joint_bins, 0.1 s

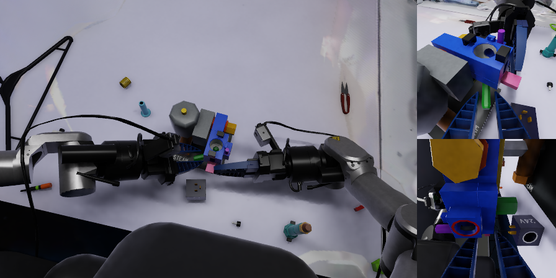R joints -59 -45 83 -59 -1 -80 49, 310 -4 110, -27 96 0, 0 0 -100, 25. L joints -40 82 -65 -129 59 6 89, 336 60 93, 38 -79 -48, -90 -44 2, 25. Camera 127 -17 776, 36 8 -93, 22 -98 0

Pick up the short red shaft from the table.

132 113 126 111 129 140 119 65 104 139 112 121 148 134 126 64
